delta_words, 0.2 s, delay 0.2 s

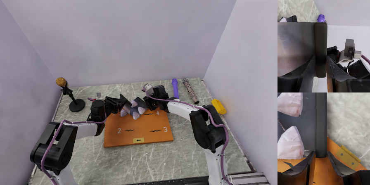R 45 755 560, -50 64 58, 72 -7 70, 20. L -109 659 523, 45 19 87, 19 -97 12, 20. Camera 808, -2 75 67, 100 3 0

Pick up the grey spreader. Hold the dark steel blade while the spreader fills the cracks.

R right 21 up 29 away 17 tipnear 1 tipright 1 close 20 L left 2 down 48 near 10 tipnear 6 ccw 1 tipleft 1 close 20
